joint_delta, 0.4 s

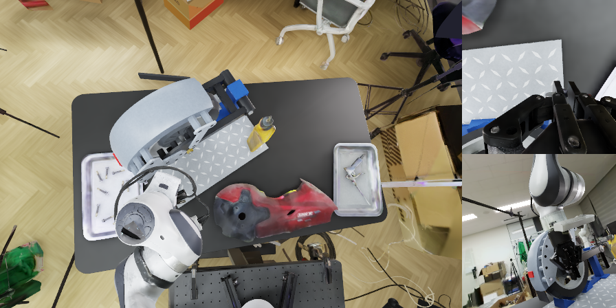R joints 35 13 -6 -138 -5 153 15, 449 241 157, 8 -6 -100, -31 95 -8, 13. Camera 461 135 904, 15 -15 -98, -13 -98 13

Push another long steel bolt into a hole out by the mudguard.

R452456473471482511366487
